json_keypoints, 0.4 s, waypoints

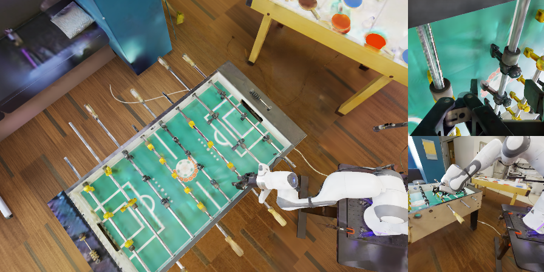R 866 -79 154, 65 9 -75, 53 66 54, 58. Camera 1045 -2 1396, 4 -25 -97, -99 -16 0
{"arm": {"points": [787.8, -89.6, 243.8, 845.6, -104.5, 132.8, 886.6, -53.4, 174.3]}}

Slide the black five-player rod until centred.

{"arm": {"points": [841.4, -44.8, 189.9, 903.7, -54.8, 80.7, 943.4, -6.2, 126.4]}}
